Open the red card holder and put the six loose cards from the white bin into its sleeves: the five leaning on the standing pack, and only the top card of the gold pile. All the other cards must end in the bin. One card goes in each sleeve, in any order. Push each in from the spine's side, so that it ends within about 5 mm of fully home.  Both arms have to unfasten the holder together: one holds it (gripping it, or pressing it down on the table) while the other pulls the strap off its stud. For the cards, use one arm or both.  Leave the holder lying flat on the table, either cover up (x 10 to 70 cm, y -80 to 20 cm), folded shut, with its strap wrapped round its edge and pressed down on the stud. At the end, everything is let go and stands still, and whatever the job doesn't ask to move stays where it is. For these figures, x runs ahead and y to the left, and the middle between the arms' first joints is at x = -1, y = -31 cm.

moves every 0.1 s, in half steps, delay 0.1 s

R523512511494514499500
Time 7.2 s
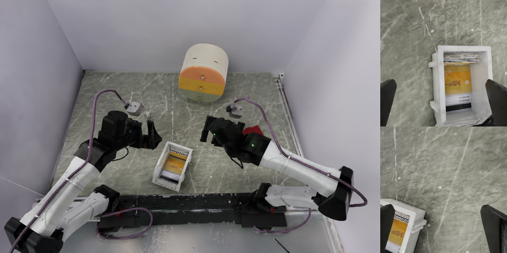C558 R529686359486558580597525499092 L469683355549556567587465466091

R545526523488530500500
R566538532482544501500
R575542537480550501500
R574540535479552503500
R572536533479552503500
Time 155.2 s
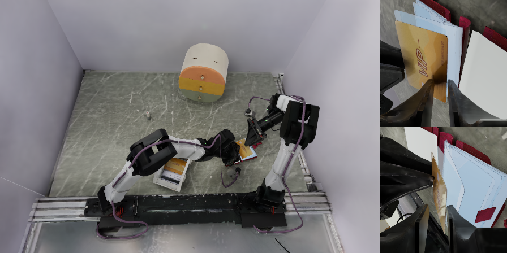C558 R571722364426562474558578522021 L565728361578562511441577476013

L488496500503500508500
L482494497503500505500
L477488495503500505500
L478484497
L478474497
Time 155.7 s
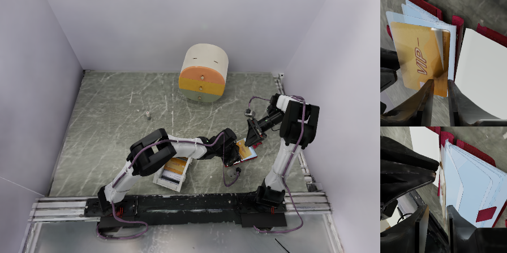C558 R571722363426562473558579522021 L563730360574567509437574475013

L482462499506500499500
L482454499506500499500
L482454501506500501500
L480456501506500501500
L482466501506500501500
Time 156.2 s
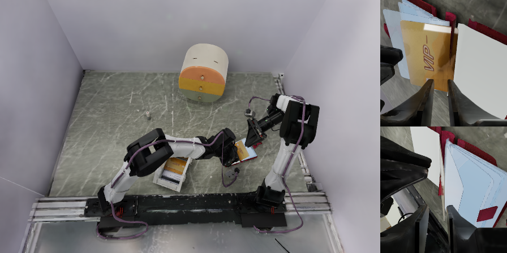C558 R571722363426562473558579521021 L561728359573567509436573474013

L486472502506500499500
L487476504506500499500
L489478505506498499500
L489476506506498499500
L491476507507498497500
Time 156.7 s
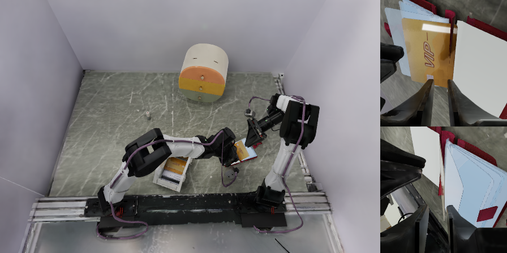C558 R571722363426562473558579521021 L560727358572569509435572474013

L493476505507500497500
L497482506507500497500
L501490504
hold
hold
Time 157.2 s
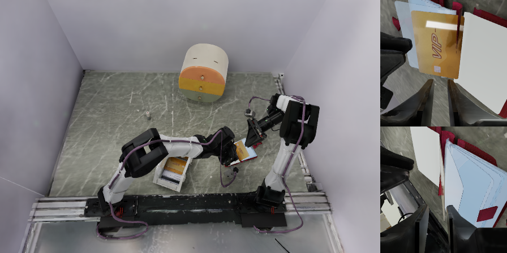C558 R571722363426562473558579521021 L559724359573568511436573477013

hold
hold
hold
hold
hold
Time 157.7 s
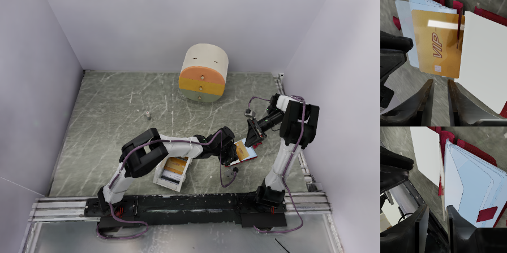C558 R571722363426562473558579521021 L559723359573567511436574477013

hold
L500504500
L498506498
R502504502 L501510496
R505508505 L503516492
R505512505 L503520490
R507512507 L504524488
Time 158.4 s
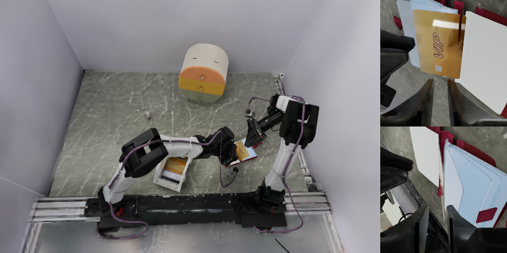C558 R571722363426561472558579520021 L559723359574567511437574477013

R507508507 L504524488
R509510509506498499500 L506528489
R510510512507498497500 L505530491
R510512512507498497500 L503532490
R510510512508500497500 L499534492495498505500
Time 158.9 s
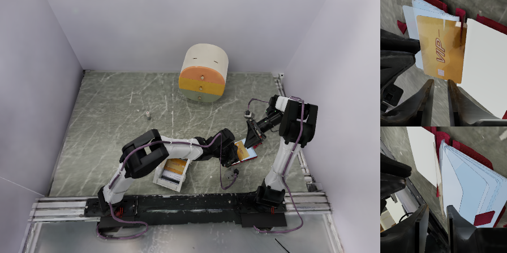C558 R570724363426560471557580518021 L561723357575565512438575479013

R510508512508498497500 L499536494495498505500
R510506512508498497500 L497534495495498505500
R510506512508498497500 L497536495493498505500
R510506512508498497500 L497536495493498505500
R510506512508498497500 L497532495493498505500
